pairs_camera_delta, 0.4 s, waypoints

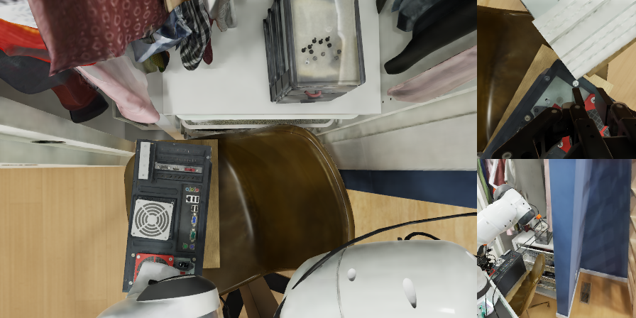R -141 298 768, 6 19 98, -85 52 -5, 21. Camera 731, 8 -2 -100

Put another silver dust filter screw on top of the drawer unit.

position x=-18 y=+0 z=+20 rotation rx=+0.4 ry=-1.9 rz=-1.1 grip=-1
